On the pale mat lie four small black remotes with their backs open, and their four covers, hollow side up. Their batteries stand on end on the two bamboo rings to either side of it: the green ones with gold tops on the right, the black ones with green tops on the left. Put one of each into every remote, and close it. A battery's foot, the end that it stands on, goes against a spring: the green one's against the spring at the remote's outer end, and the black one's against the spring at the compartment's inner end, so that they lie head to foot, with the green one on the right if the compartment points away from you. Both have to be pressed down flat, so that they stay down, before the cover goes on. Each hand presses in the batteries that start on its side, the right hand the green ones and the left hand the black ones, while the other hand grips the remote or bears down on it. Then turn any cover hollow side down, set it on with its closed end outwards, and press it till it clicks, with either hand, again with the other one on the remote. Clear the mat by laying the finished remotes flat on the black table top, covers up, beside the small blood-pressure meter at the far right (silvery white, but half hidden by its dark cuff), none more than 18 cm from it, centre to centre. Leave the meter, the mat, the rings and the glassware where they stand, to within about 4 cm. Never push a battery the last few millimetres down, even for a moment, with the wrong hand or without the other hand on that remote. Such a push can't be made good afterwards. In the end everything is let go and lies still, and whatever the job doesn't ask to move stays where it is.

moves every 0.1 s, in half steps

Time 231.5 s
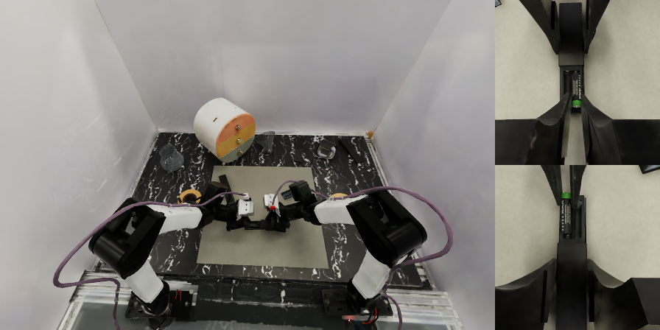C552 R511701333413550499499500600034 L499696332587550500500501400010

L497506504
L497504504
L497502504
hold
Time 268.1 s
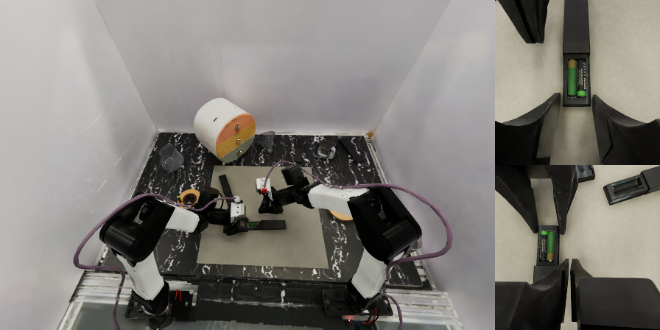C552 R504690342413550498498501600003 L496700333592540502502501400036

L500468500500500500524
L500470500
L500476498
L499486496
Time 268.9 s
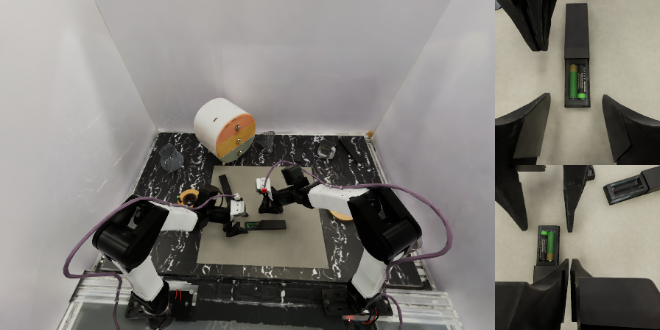C552 R505690342413550498498501600003 L496696333592540502502502400061

R504480499504498501500 L496490499
R497476495504494501500 L489488502
R463478493504488503500 L481474502496498499500
R434480495503484505500 L473462505496496497500
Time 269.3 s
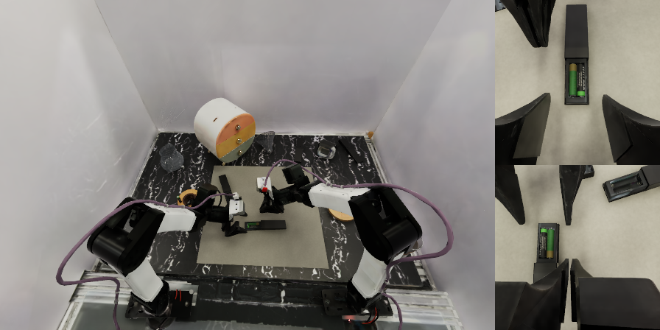C552 R505690342414551498499503600003 L495695333592540502502501400061

R409484496503482505500 L466456508493492493500
R398500488499482504500 L462460507490490490500
R401504486497484504500 L461468502486488487500
R429498496499492504500 L470484496484492491500
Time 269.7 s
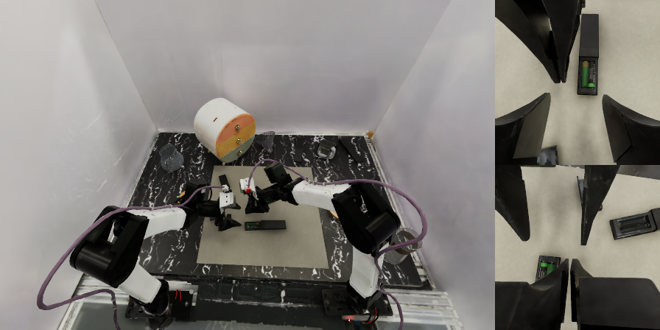C552 R490690341414549488487502599003 L489686337593535509509502400061

R426492504501492504540 L465488491480488488500
R422490505503492505540 L458492488476486485500
R404492503503490505540 L447490491473480482500
R425498497502492502515 L460490494479486484500
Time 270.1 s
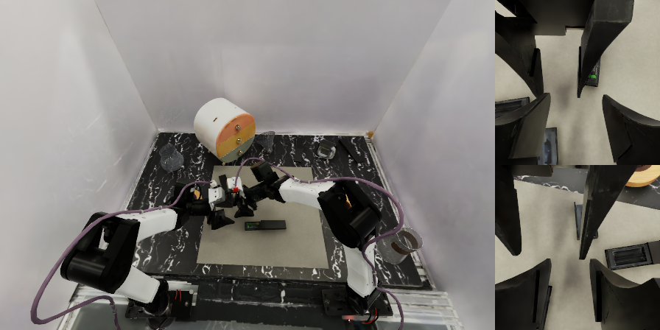C552 R478690342414548483481501598050 L481683338594531515518494402061

R424500495500492502510 L464484497481486482500
R423500499500492502500 L462482497480486480500
R410498503500492502500 L452482497478480477500
R433502499498494500500 L462486499483484482500
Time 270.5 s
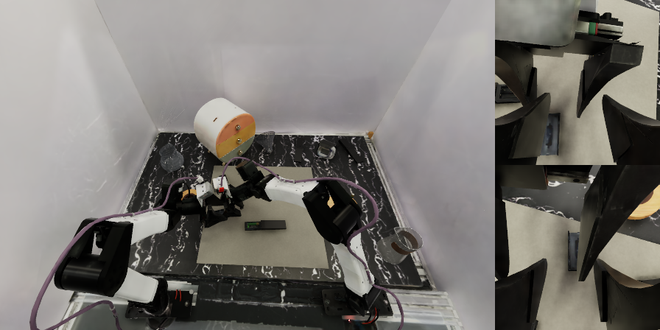C552 R466690343414545479476499597056 L474680340594524523527485405061

R433510489496492499500 L457480500482482478500
R429514488496492499500 L449472502478480475500
R438512494498494500500 L453478499480482478500
R451516490496494497500 L444474505476478475500
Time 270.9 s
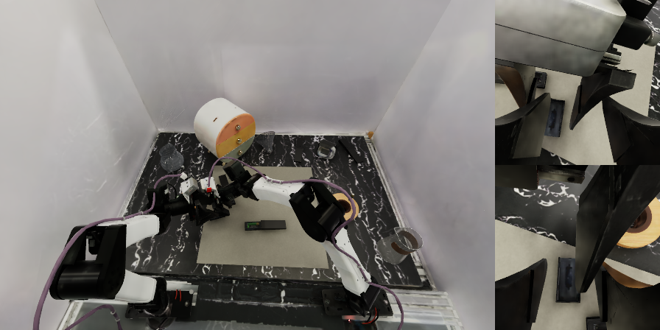C552 R456690343414544475472498596056 L466677342593518532536474410061

R467522483497496495500 L442466507477476471500
R479526484495496495500 L454470507484480476500
R488530479495496493500 L443464511484476476500
R496532479495498493500 L437458518485474475500
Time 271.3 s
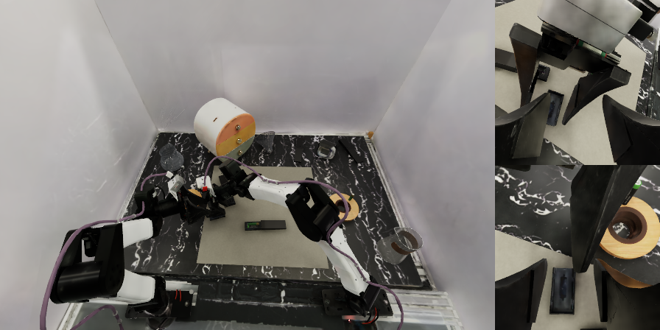C552 R453691343414543475471499596056 L458673343591510541542460418061

R498530479495498493500 L446462518490476480500
R497522483 L445468511484476476500
R498514487 L446472506477476473500
R498512487 L456480504478480477500
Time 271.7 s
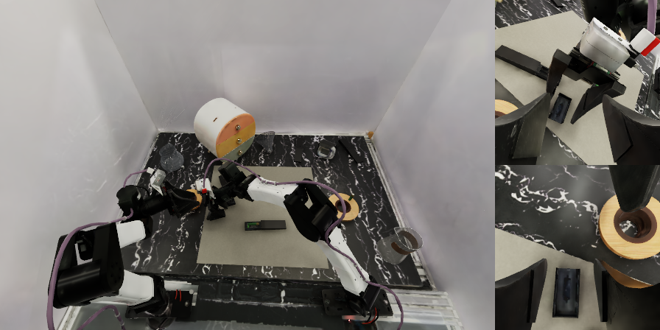C552 R452693342414544474471500596056 L448666346585503553548453426061

R498512489 L445478510478476477500
R498512487 L451480511478478477500
R500512490 L450478515480478476500
R502512492 L450480517482478478500
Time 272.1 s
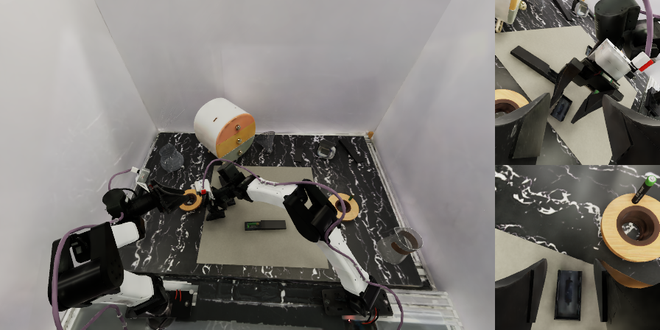C552 R452693341415544473470500595056 L440662348579500562551443435061

R503510496 L456484516483480480500
R504508501 L463486513485484483500
R504506503 L466488516487484485500
R502504502 L472488517490486488500
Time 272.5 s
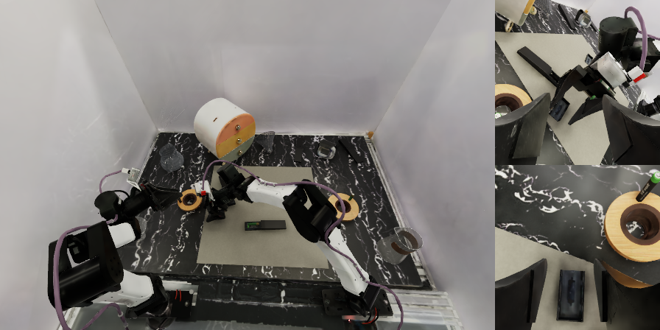C552 R452694341415545473470501595056 L435660348575499566550436442061

L476492516492488490500
L477494514492488490500
L473496513492486490500
L471496513490484488500
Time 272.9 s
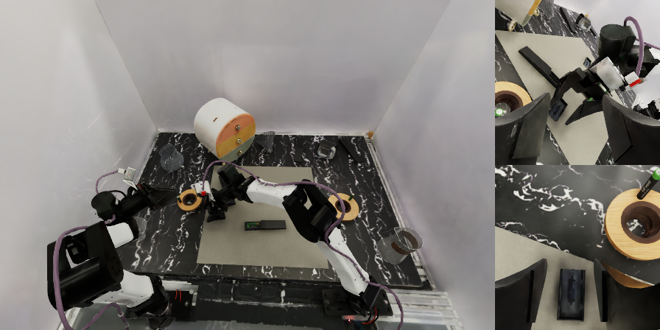C552 R452694341415545473470501595056 L432659349572499569549431447061

L473496513492484488500
L481498513495488493500
L486500511497490495500
L489502512499492496500
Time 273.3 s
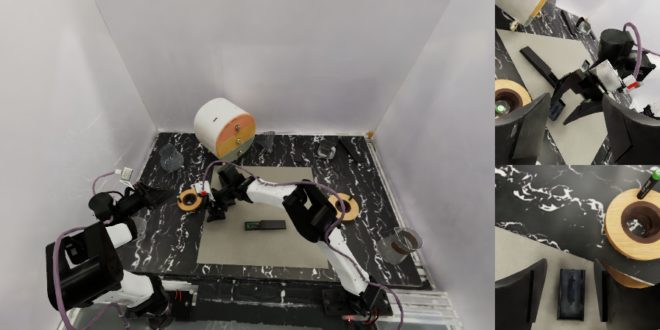C552 R452695341415545473470501595056 L431658349571498570548429449061

L489502512499492496500
L489502512498492498500
L489504512498492498500
L489506512496492497500
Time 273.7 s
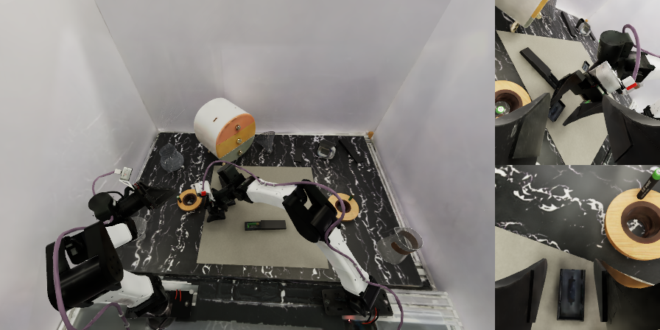C552 R452695341415545473470501595056 L431658349571498571548429449061

L490506510496492497500
L493504507
L497500504
hold
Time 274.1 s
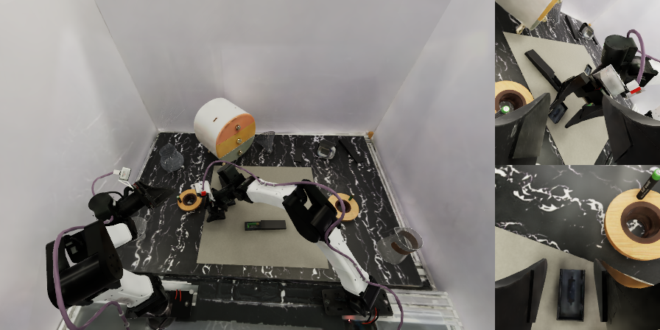C552 R452694341415545473470501595056 L429658350568498573550428452061

hold
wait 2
R505506503503500496500
R511514504504502493500
R521526506505504483500
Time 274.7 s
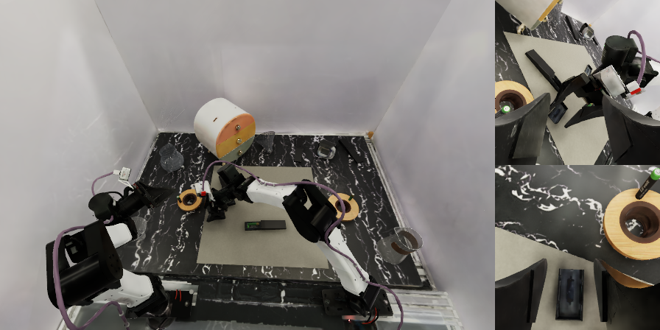C552 R452695341415546474471500596056 L429658350568498574550427453061

R529540506507506477500
R532540504505504476500
R528534503504504478500
R520524500503502484500
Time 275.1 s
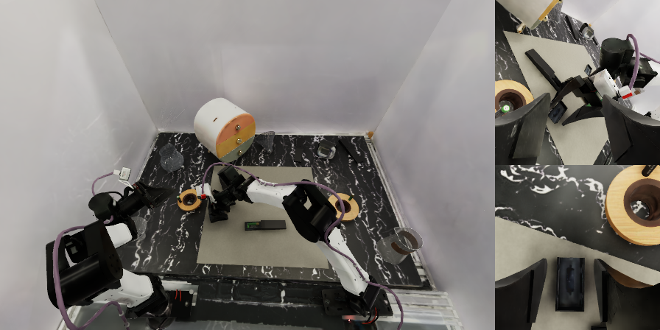C552 R455699342418553477473500596056 L429659350568498574549427453061

R515514499502500490500
R508506500501500494500
R508502500
R507502497501498496462
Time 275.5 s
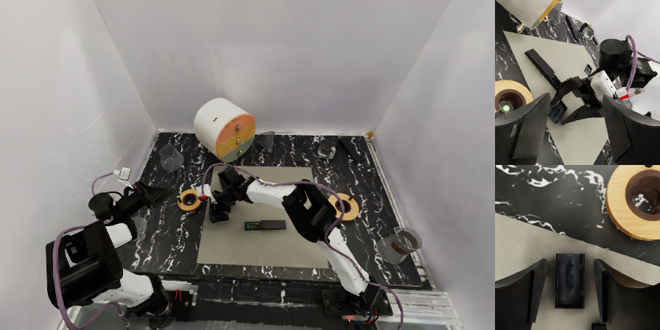C552 R456700342420556478474500596051 L429658350568498574549427453061

R507502497501498496462
R505502497501498496473
R505500497501500496486
R504500499499500496486
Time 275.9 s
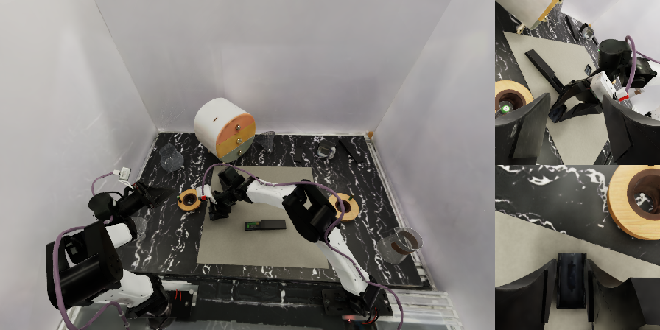C552 R457701342420556478473500596033 L429658350568498574549427453061

R504500499498500498486
R502484500500502498490
R499468504502502502490
R503458505500504502490
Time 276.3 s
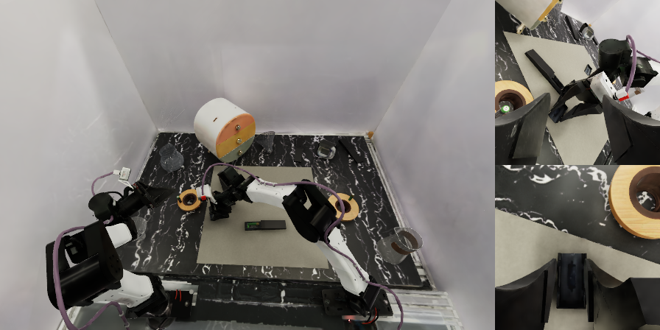C552 R457701342421557477473501596033 L429658350568498574549427453061

R508446510497508505490
R510434510492514511490
R510422512486520518490
R515416517478528526490
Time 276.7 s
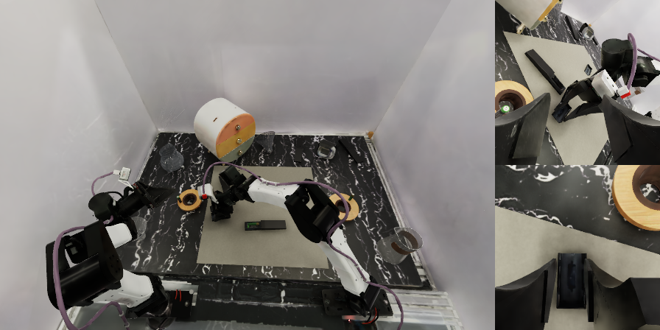C552 R460699341421557478478506597033 L429658350568498574549427453061

R511410525475532534490
R507410528471534541490 L508500500500500498500
R501408525469534545490 L516498501499500496500
R500404522468534549490 L533500500492500488500
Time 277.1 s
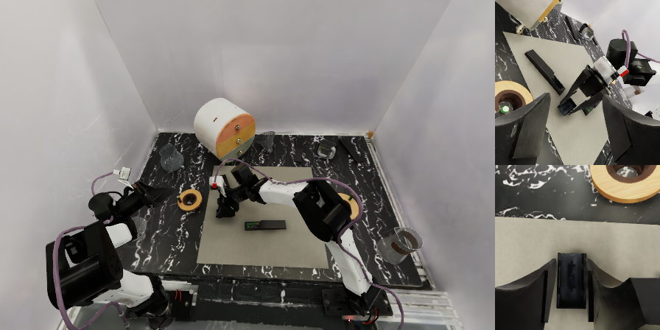C552 R464696344413548486496520598033 L430658350568498574549427453061

R498398520470534549490 L547502501487498483500
R500392522471532551490 L565504501480494476500
R501388525473532552490 L571506500477490471500
R503386525475532552490 L573506504474488466500
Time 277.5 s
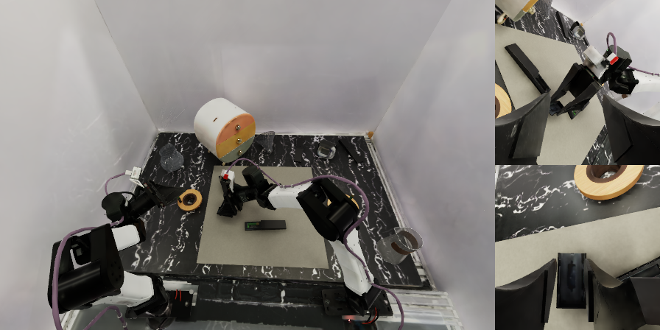C552 R467693346406534497511538592033 L440658350568498573541419459061

R507388524473534552490 L570504508474486466500
R509388524476534550490 L567504509472484464500
R511388527476536550490 L566502509472482464500
R515388529476538548490 L564502509472482464500
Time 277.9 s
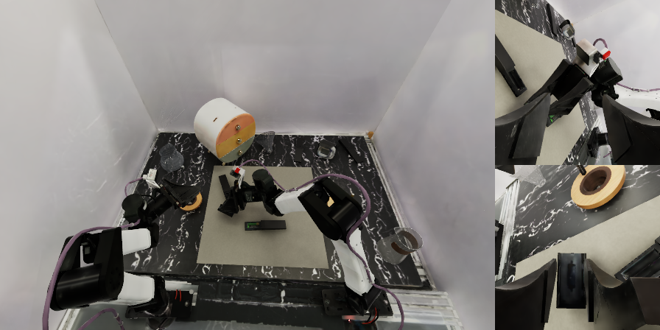C552 R469688348403522508519555581033 L453660350566498575529408473061

R517388530476540548490 L561500510474480464500
R521388529476540548490 L561498512474480464500
R523388529478540549490 L561498512474480464500
R523390527478540549490 L556496515476480465500
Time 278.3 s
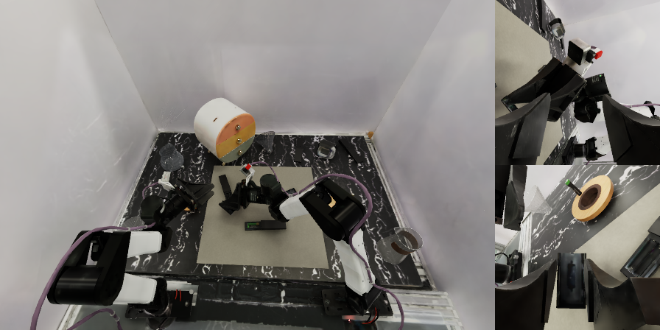C552 R471683350404513524526571566033 L465660351563499578516402485061

R524390525478540549490 L552496516476482465500
R526392525476540550490 L538506514478482469500
R526392523476540550490 L529508510481484474500
R526392523476540550490 L513502509489486482500
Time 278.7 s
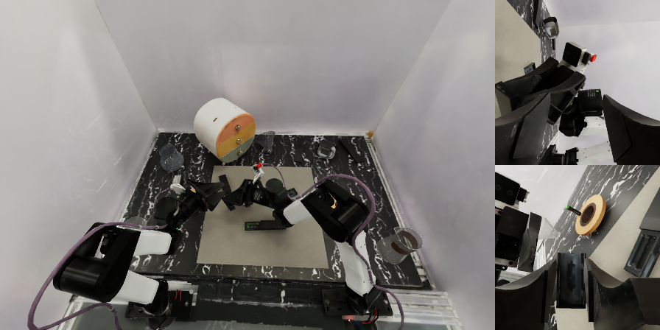C552 R475679354409507541528583548033 L473661352559501581504400498061

R528392522476540550490 L501498506496488487500
R531392520476542550490 L495498505500492492500
R529394516478540551490 L496498501501494494500
R529398516476540548490
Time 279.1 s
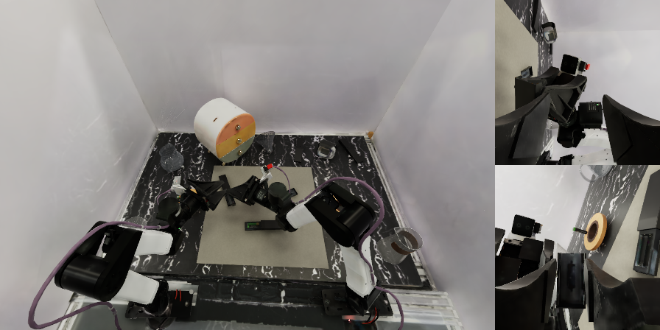C552 R478674357418504558525593528033 L473660353556500583502400499061

R533400519476540548490
R535404519476540548490 L501502496
R533414517477536544490 L503504495
R528430512480530539490 L501502496
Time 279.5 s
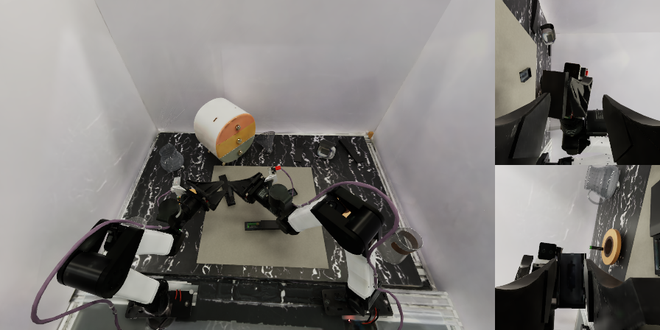C552 R481666360430501571515598513033 L473661353555499583500400499061

R527440509483526533490
R527446505484524531490
R524448503488520528490
R520454502491516525490
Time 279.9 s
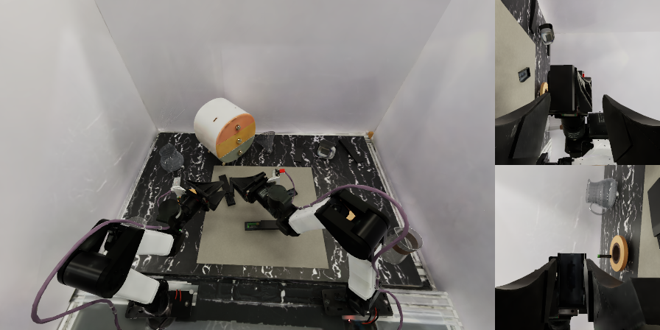C552 R484664361438504578508600502033 L473660352555498583500400498061

R516464501491514523490
R515468499496510520490
R511464496498506518490
R509460494503504517490
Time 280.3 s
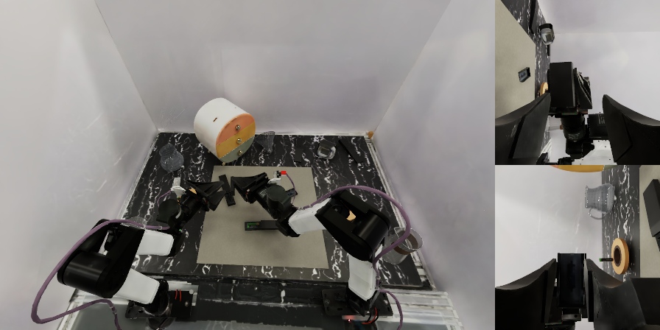C552 R485665362441506581506600497033 L473660352555498583500400498061

R509460494505502515490
R507458493505502515490
R507456493507502516490
R507456493507502514490
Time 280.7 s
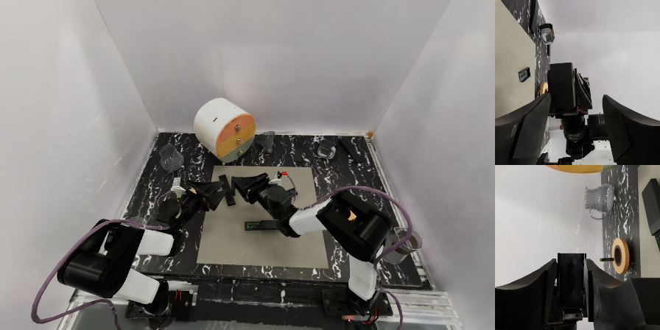C552 R485665362442506581505600496033 L473660352555498583500400498061

R503460495508500512490
R501470496506500509490
R500484500505500505490
hold
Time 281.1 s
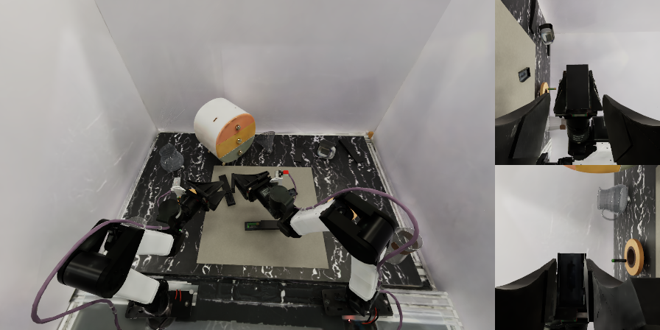C552 R486659362442500581499600500033 L473660352555498583500400498061

R500504500
R500508500
R500510500
R500510500
R500510500
R500508502
R498508502
R498508502
R498508502
R500506502 L506500501
R500506502 L512500500
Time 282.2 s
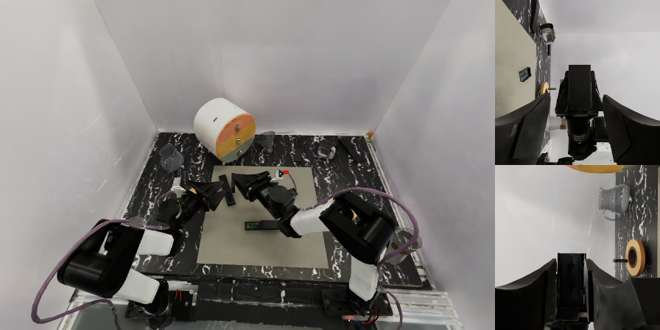C552 R486659362442499581499600500033 L473661352555499583500400499061

R498506500 L524500501
R498506502 L536498501
R500506502 L540496502
R500506502 L537490507
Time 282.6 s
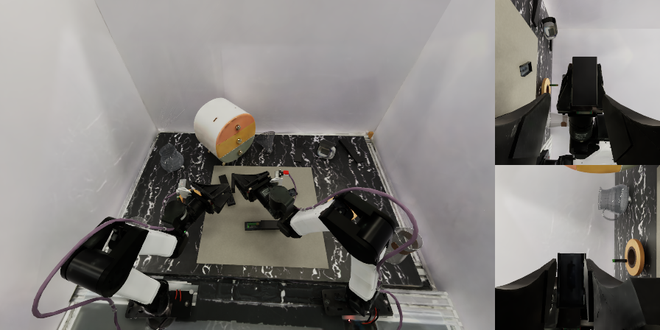C552 R486660362442500581499600500033 L478663351557501582501400501061

L528486514
L523482517504496499500
L517478518507496497500
L513478515507498497500
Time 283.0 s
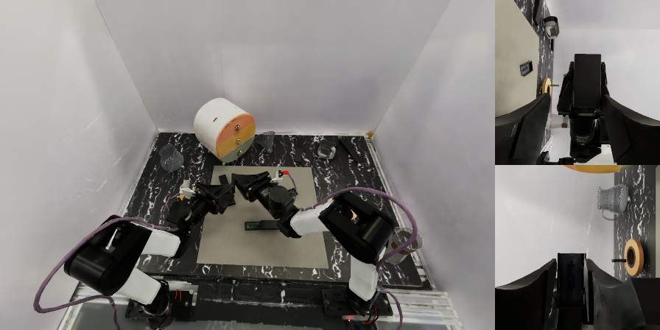C552 R486660362442500581499600500033 L480664351556502583501400502061

L510478512507498497500
L510476512507500497500
L508476512509500498500
L510474512509500498500
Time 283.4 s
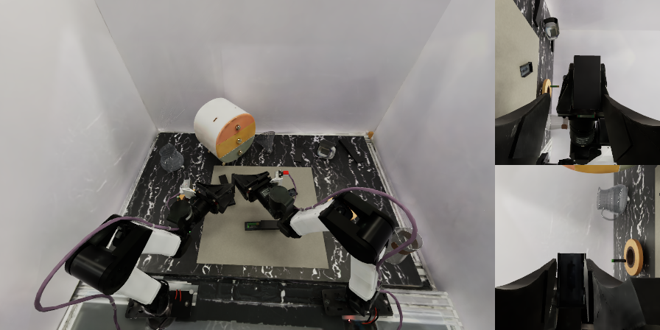C552 R486660362442500581499600499033 L481663352556502583501400501061

L508478510507500497500
L505486505
L502494500502500498460
L500496500502500500460
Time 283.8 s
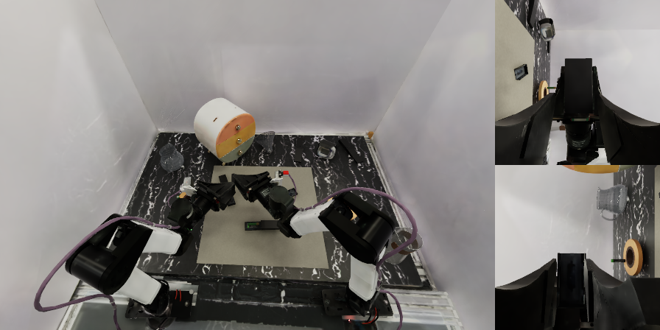C552 R486660362442500581500600499033 L482661353556500583500400500049

L500496500502500500470
R498496500 L500498500502500500486
R498496500 L500498500502500500486
R498496500 L500498500502500500486
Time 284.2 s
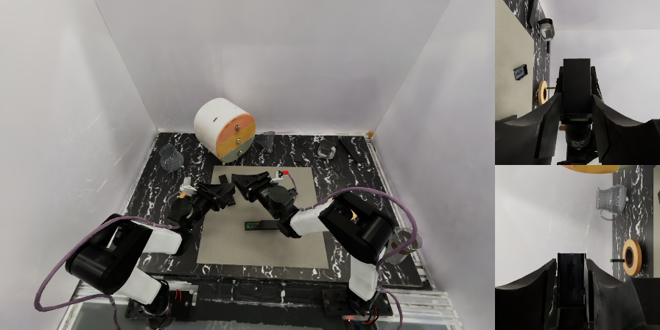C552 R486660362442501581500600499033 L482661353556499583500400499034

R498496500500500502524
R500496500500500502524
R500496500500500502521
hold
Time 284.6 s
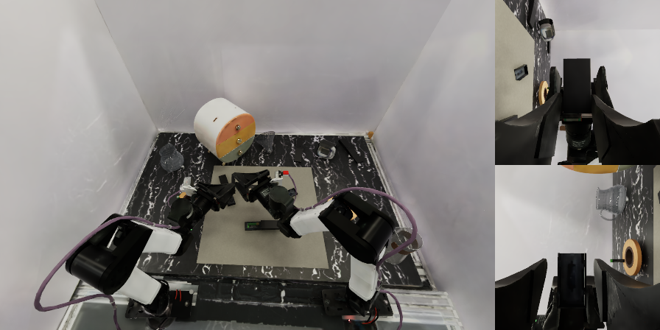C552 R486660362442501581500600499056 L482661353556499583500400499034

hold
hold
hold
R508498502 L496500501
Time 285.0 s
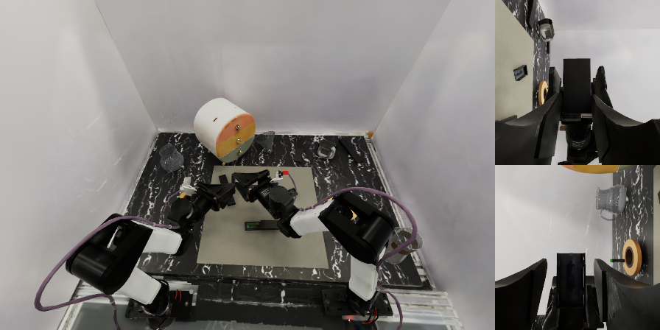C552 R486660362442501581500600499056 L482661353556499583500400498034

R514498501 L491500502
R527498495 L485496501
R539500487 L480492500502498498490
R554502482502498498500 L478498498504502503490
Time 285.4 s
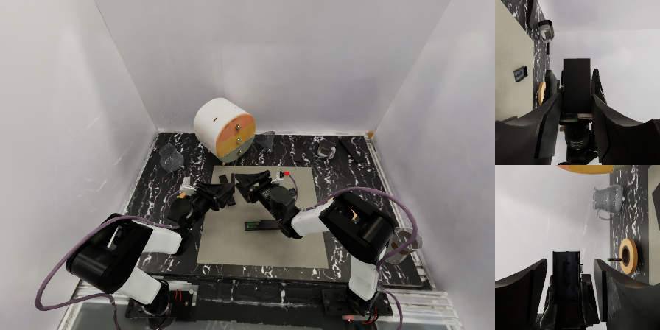C552 R487662361442502581501600498056 L481661353555499583500400498034

R563494478507496497500 L476504495505506505490
R554486474517490495500 L485506493512514513490
R542486472524482491500 L493508493517520518490
R529496469534476482500 L507518487524526525490
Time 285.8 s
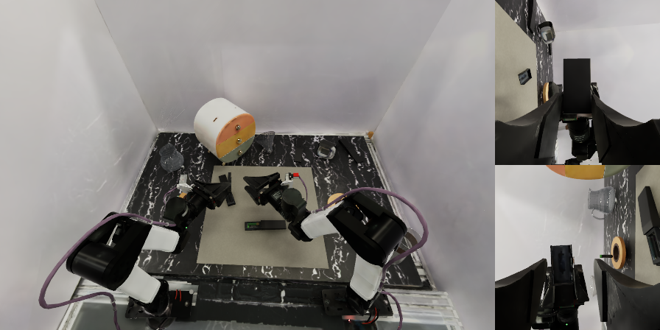C552 R496664359440503580505600500056 L478661354558497581505400493034

R521504465540470475500 L513522486527532530490
R516510462542468472500 L515518485532534533490
R512520460543466468500 L516516483536536534490
R512532458542464465500 L516516483538536536490
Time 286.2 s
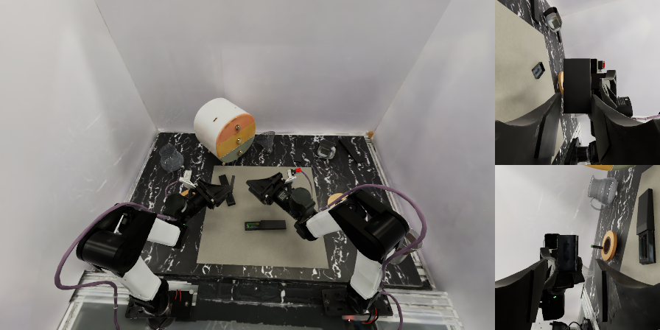C552 R498664357431497572513598516056 L480664354568497574516403481034

R512538458542464465500 L516522481536538536490
R512538458543464466500 L514524480534536535490
R512538458543464466500 L512528482531536537490
R513538456544464464500 L512536482529536536490
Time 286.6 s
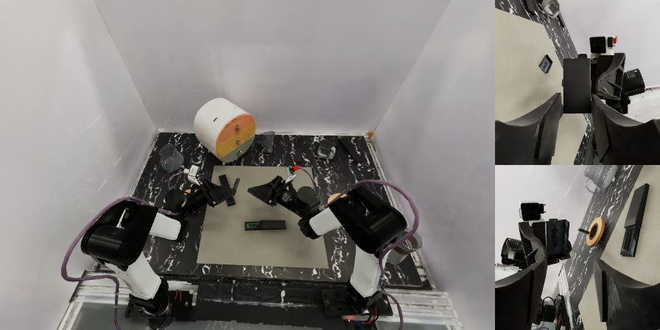C552 R499668353419497558524590537056 L483665352580495560527414457034

R515538456544464464500 L510542482527536538490
R516532460546466464500 L510542482527536538490
R514526462545466466500 L508540479525534540490
R515530464543466466500 L508540479525534540490
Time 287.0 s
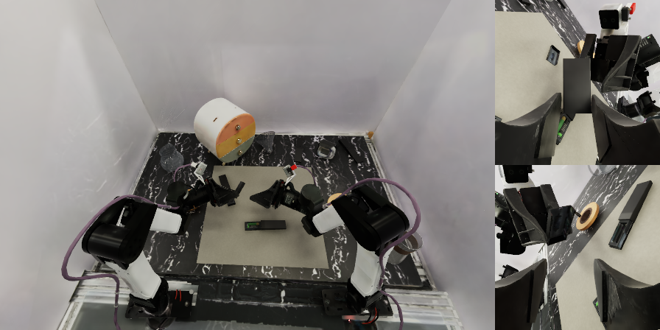C552 R501672349411500545529577558056 L485668352589501546533429438034

R515530464543466466500 L509540477523534539490
R517528467543466466500 L509536475525536538490
R516524469543466466500 L507532475525536538490
R516522471543466466500 L507534473526536536490
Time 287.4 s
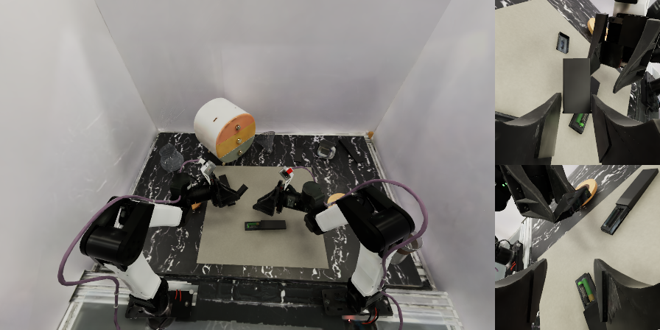C552 R502677345405508531529561574056 L486673353593511536536446424034

R516524473543466466500 L509534467523536537490
R516528473543466466500 L509536463523538537490
R518532471542466465500 L509534463521538537490
R518536469540466465500 L507534463521538537490
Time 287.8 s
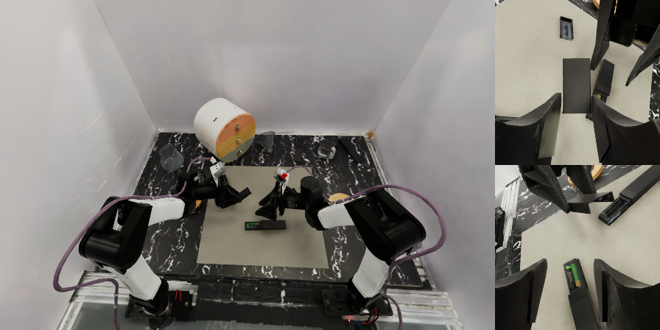C552 R504680342403516521526543587056 L488676352594522526533464413034

R517536467539466467500 L506538460519536536490
R519536465539464467500 L504542458517536536490
R520536463537464467500 L502546458515534536490
R520534463537464467500 L500546461517534538490
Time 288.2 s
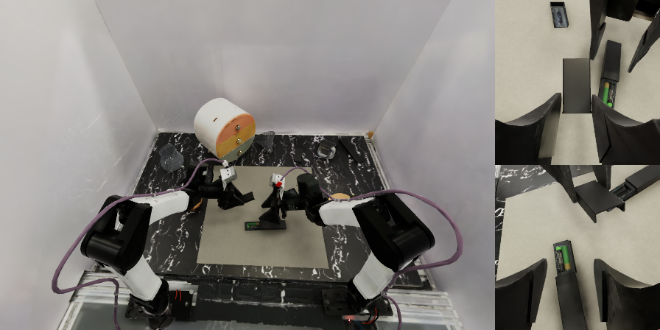C552 R506685339405531511518520596056 L491679351592536515521486403034

R520532463535464468500 L497548463515532538490
R513524466525472476500 L492544466506524530490
R512524468522476480500 L491546466502520529490
R514520472520480482500 L491544466503520527490
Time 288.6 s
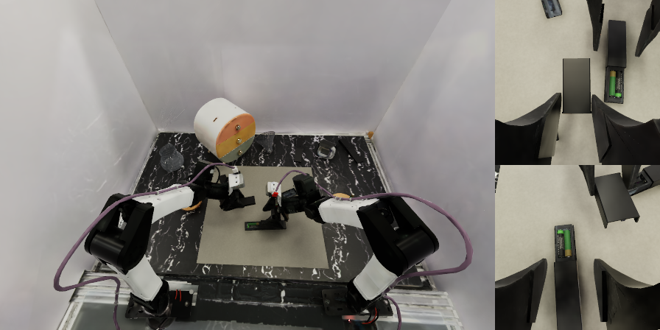C552 R508690336409540503506507600056 L493683349588547509510500401034

R512512480517484485500 L492534470500516522490
R509508484510488490500 L492528468497512518490
R507506485505490493500 L488526469491508515490
R507510485503492495500 L488526467489506512490
